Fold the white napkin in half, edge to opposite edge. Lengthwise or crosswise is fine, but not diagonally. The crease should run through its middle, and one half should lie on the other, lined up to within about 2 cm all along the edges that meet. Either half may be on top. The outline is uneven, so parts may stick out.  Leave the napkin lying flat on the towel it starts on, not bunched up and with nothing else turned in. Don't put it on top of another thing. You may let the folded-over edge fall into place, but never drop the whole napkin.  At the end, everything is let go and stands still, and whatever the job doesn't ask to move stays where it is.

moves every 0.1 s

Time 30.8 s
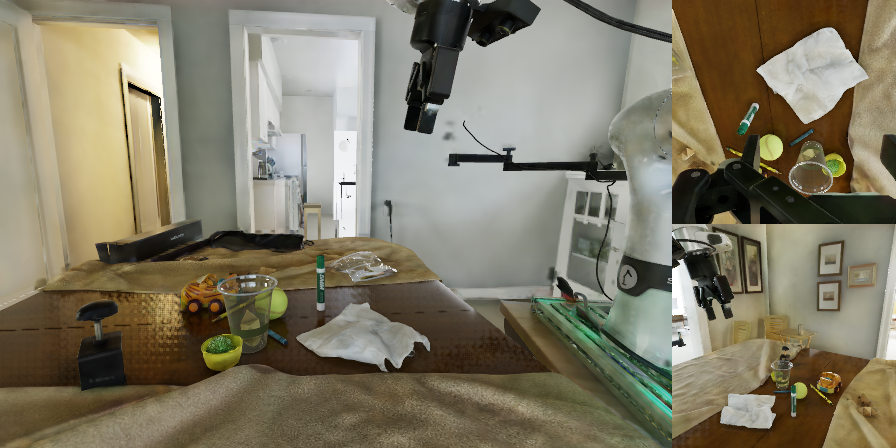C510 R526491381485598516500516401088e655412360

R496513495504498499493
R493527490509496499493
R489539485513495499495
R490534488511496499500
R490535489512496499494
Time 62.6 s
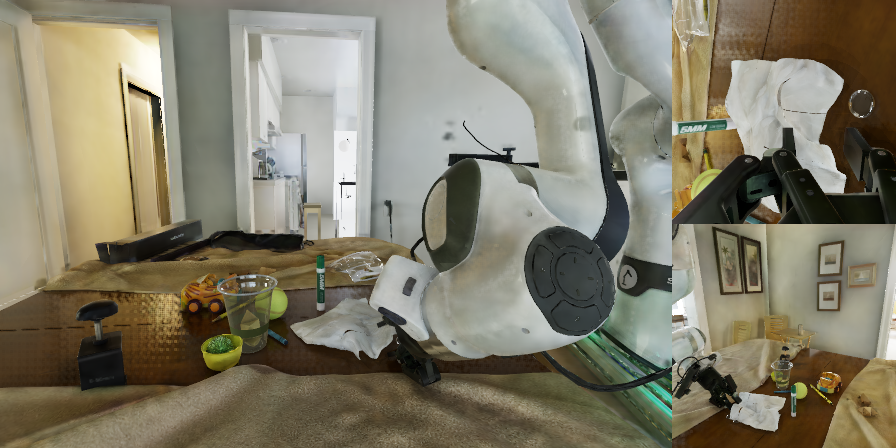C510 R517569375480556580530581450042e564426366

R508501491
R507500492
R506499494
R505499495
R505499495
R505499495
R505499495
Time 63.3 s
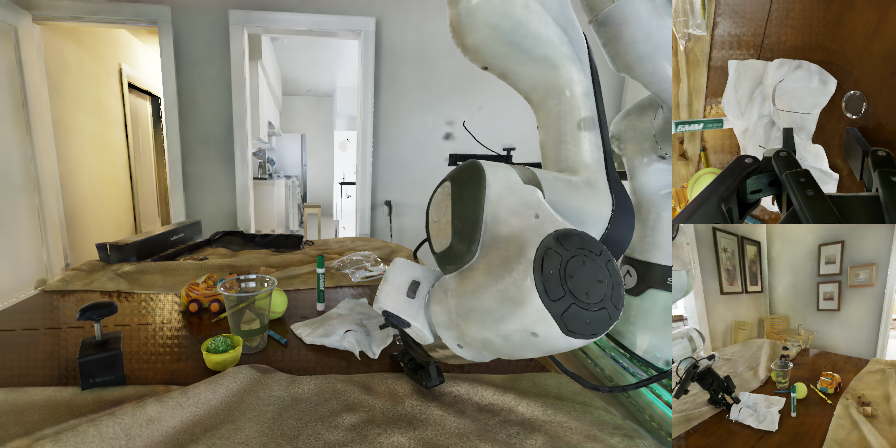C510 R518570374480556580531581450042e564426366

R505499496
R504499496
R502499497
hold
hold
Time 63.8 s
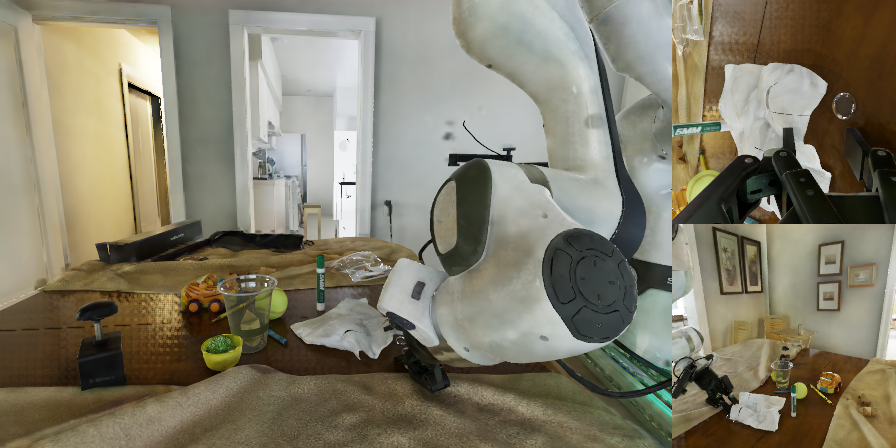C510 R520570373481557580530581449042e564426365

R499499502
R499499502
R499499502
R499499502
R499499502
R499499502
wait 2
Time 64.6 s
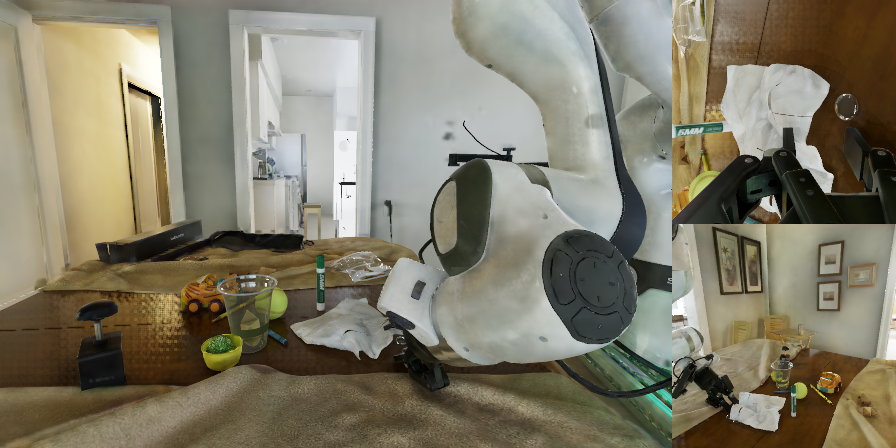C510 R520570373481556581529582450042e564426365

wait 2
R499501502
R499502504
R499502507
R498502509
R497502511
R496502511
R496502511
R495502509
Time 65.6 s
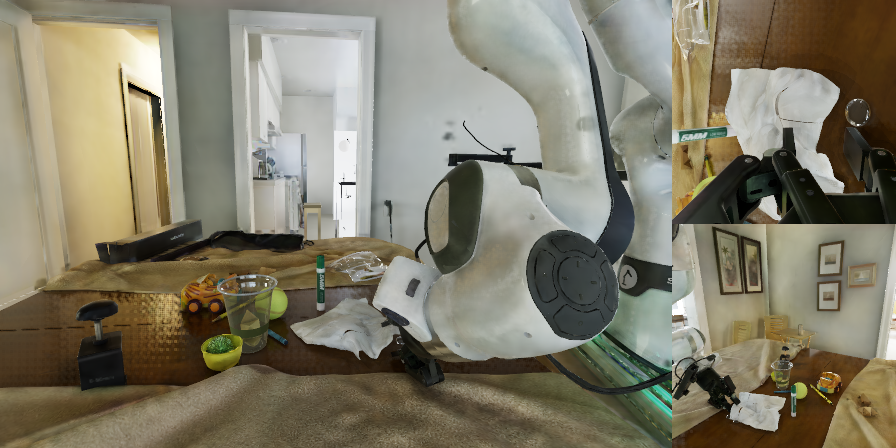C510 R519569376482555581528582450042e564426366

R496502508
R496503506
R496503504
R497503503
R497503502
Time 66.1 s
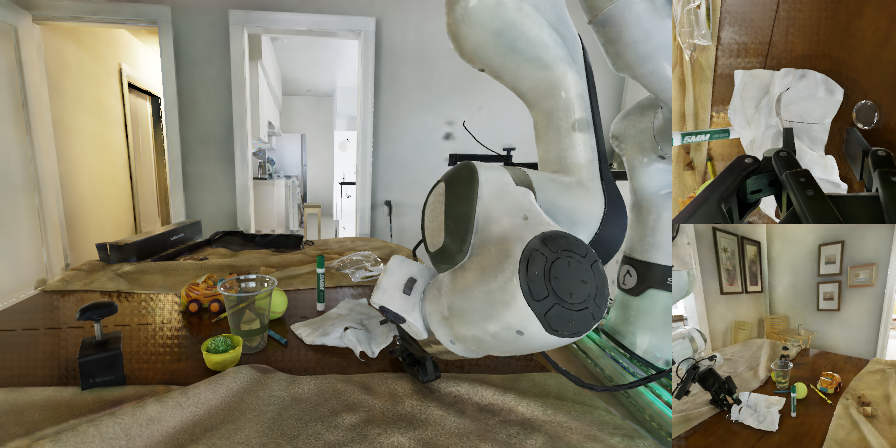C510 R519569377482555582528582451042e564426367

R497503502
R497503502
R498503502
R499503501
R500502500
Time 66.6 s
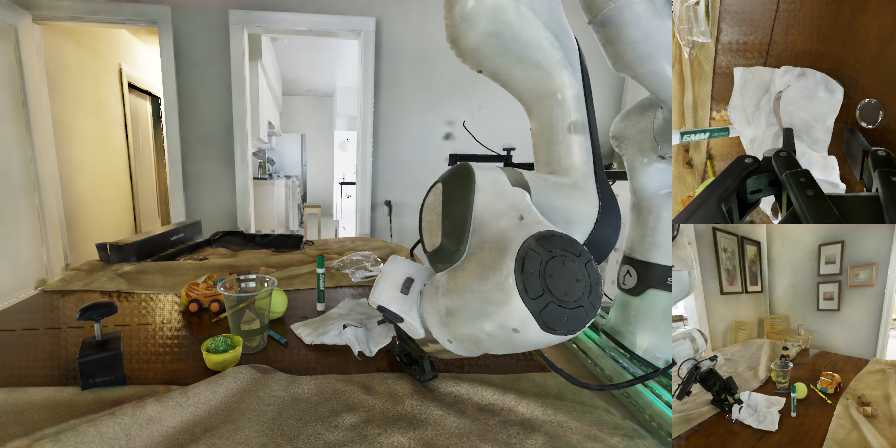C510 R518570378481555581528582451042e564426367

hold
hold
hold
hold
hold
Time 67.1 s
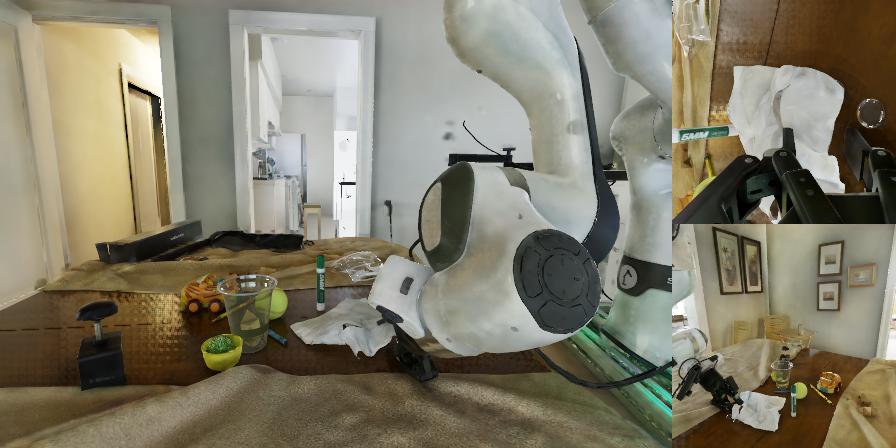C510 R518570378481556581529582450042e564426367

hold
hold
hold
hold
hold
R501499500
